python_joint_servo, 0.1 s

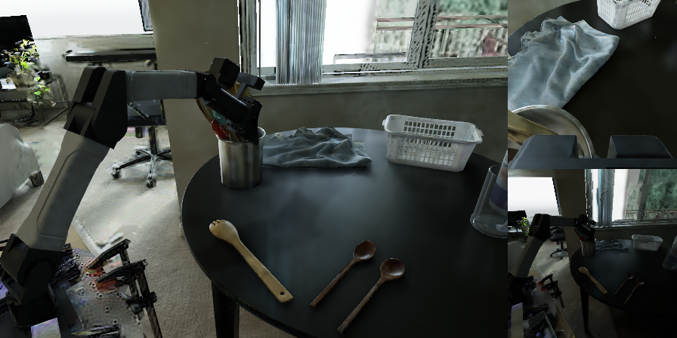R joints 13 131 121 -30 17 12, 595 92 154, 78 -12 -61, -14 -99 2, 4. Camera 25 -575 518, 58 68 -46, 76 -65 -2
arm.servo_j([0.220, 2.287, 2.111, -0.518, 0.289, 0.212])
arm.gripper.move(0.004)

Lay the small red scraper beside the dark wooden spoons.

arm.servo_j([0.229, 2.245, 2.064, -0.570, 0.361, 0.312])
arm.gripper.move(0.000)
